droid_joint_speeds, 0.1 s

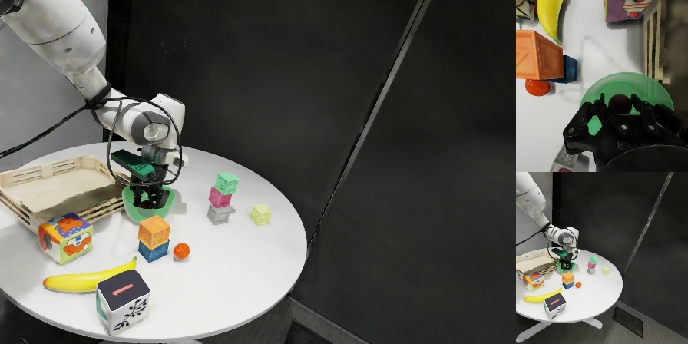R joints 4 52 -7 -86 7 129 3, 666 -25 39, -15 0 -99, 14 99 -2, 64. Camera 130 -504 569, 87 28 -41, 41 -87 28

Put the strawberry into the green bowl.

[-0.03, -0.35, -0.06, 0.01, -0.02, -0.39, 0.05, 0.22]
